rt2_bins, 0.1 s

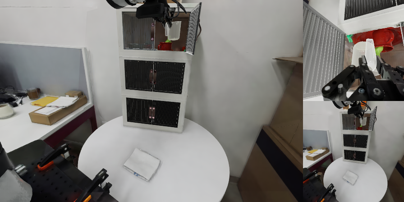R 747 -38 708, 80 -5 -59, 5 100 -2, 24. Camera 22 -378 624, 80 46 -40, 51 -86 3

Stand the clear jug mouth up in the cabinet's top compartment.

0 135 128 126 128 128 127 255
